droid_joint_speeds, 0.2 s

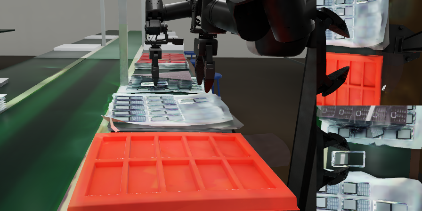R joints -58 -54 62 -74 56 -76 54, 415 -352 71, 0 -1 -100, -9 100 -1, 54. L joints -45 57 -66 -138 -31 -9 -96, 256 129 156, 0 -1 -100, -10 99 -1, 92. Camera 393 1088 397, 0 -96 -29, -100 -1 1

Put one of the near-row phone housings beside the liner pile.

[0.08, 0.07, -0.02, 0.07, 0.29, 0.04, -0.24, 0.56, 0.00, 0.00, 0.00, 0.00, 0.00, 0.00, 0.00, 0.00]
